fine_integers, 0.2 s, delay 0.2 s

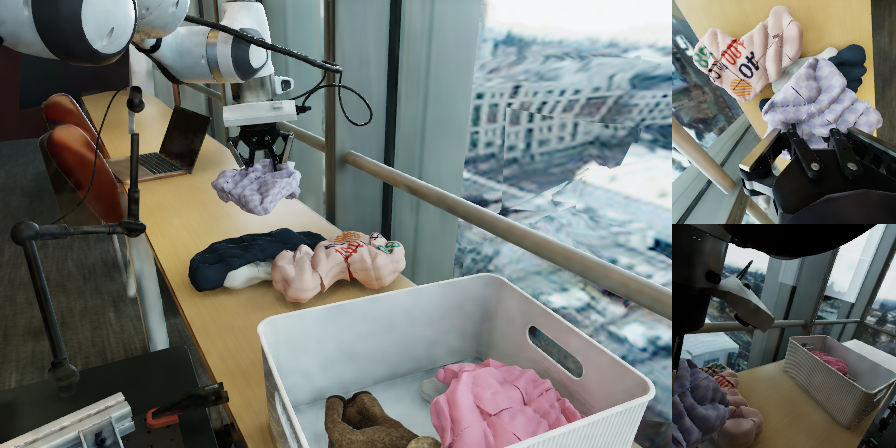R 544 582 207, 9 8 -99, -97 25 -7, 41. Camera 295 -420 527, 35 85 -39, 92 -38 0
54397,58174,20679,-18558,23844,122,4085

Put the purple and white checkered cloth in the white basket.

53990,52989,30280,-19100,24424,45,104
